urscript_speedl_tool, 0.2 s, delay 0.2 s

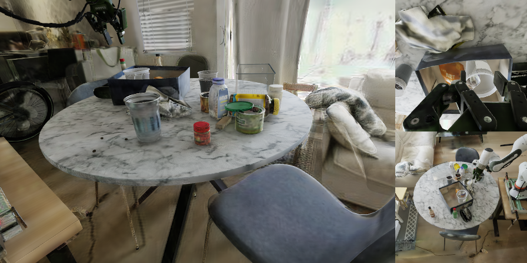R -283 6 738, 8 96 27, -96 1 27, 49. Camera 268, -2 45 89, 100 5 0

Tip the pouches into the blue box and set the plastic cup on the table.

speedl(in_tool([-0.061, 0.052, 0.085, -0.16, -0.39, -0.27]), a=5)
rq_move(163)
